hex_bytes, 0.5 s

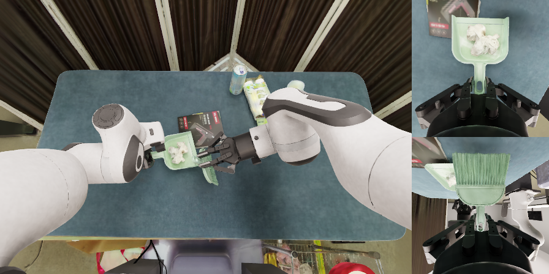R -2 650 183, -92 34 -21, 23 1 -97, 21. L -198 764 230, 5 100 2, 29 0 -96, 29. Camera 838, 0 93 37, 100 0 0

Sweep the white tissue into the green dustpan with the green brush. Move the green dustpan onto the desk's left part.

8FE8E167F4EEAC3661FFFA5B6246487C34D55CBFFF
